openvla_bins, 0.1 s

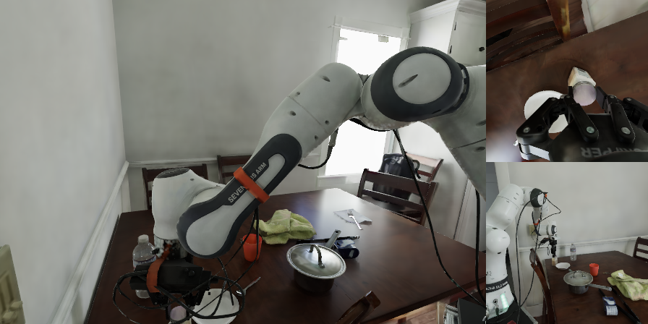R -152 357 564, -2 98 21, -100 -2 -3, 44. Camera 581, 3 -98 -22

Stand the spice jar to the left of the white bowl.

128 128 128 128 128 128 11
